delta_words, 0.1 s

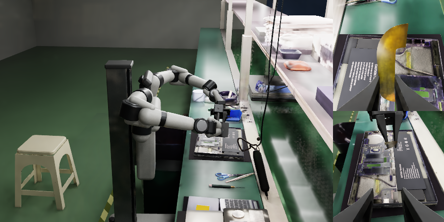R 239 665 1564, 16 42 89, 98 2 -19, 35. L 278 714 1721, -5 65 -76, -100 2 8, 18. Base. Camera 832, 0 34 94, 100 0 0

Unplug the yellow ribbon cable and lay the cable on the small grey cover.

R right 6 away 26 tipaway 3 ccw 2 open 1 L up 5 away 8 tipnear 5 ccw 1 tipleft 1 close 5 B500500500
